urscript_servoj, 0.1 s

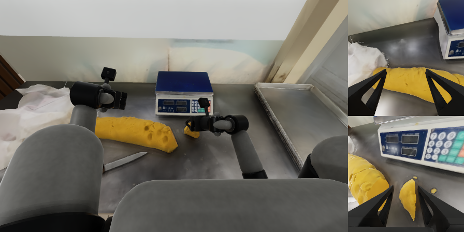R joints 14 13 -11 -133 25 69 0, 503 -49 65, 59 47 -66, 35 -88 -31, 56. L joints 5 26 15 -143 17 85 -3, 529 306 188, 73 13 -67, -2 -98 -21, 89. Torso joints 697. Base. Camera 62 57 578, 69 -3 -73, -2 -100 2
servoj([0.2508, 0.2256, -0.1862, -2.3146, 0.4351, 1.2044, -0.0048]) # right
rq_move(95) # right
servoj([0.0858, 0.4593, 0.2673, -2.5042, 0.2970, 1.4912, -0.0445]) # left
rq_move(3) # left
set_torso([0.697])
set_base([0.000, 0.000, 0.0000])

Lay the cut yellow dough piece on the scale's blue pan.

servoj([0.2560, 0.2284, -0.1952, -2.3014, 0.4276, 1.1862, -0.0048]) # right
rq_move(97) # right
set_base([0.000, 0.000, 0.0002])
